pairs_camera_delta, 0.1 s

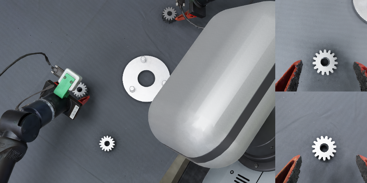R 119 -243 962, -62 15 77, 1 -98 20, 65. L -168 -1 918, 36 -32 88, 81 57 -12, 64. Camera 958, 0 -20 -98

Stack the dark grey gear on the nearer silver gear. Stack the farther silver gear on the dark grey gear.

R: position x=+0 y=+0 z=+0 grip=-1 | L: position x=+2 y=-1 z=+0 rotation rx=+0.1 ry=+0.2 rz=-0.3 grip=-1
